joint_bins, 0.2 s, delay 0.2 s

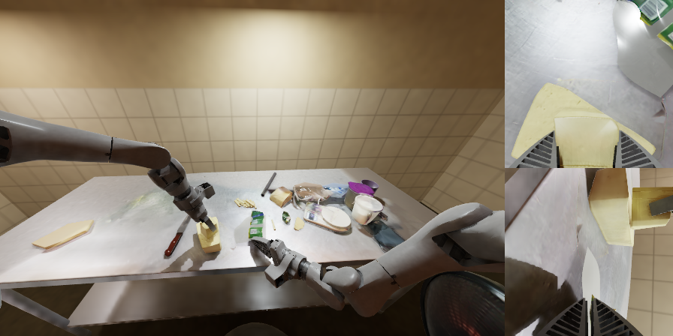R joints 16 -54 -138 -121 -19 -39 -36, 457 1 37, 68 65 -34, 24 24 94, 4. L joints -67 57 137 -113 -103 47 8, 496 205 100, 19 -18 -96, -68 -73 0, 56. Base. Camera 47 24 658, 86 -3 -50, -3 -100 0

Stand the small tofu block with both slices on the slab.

128 128 128 128 128 128 128 64 128 128 128 128 128 128 128 159 128 128 128
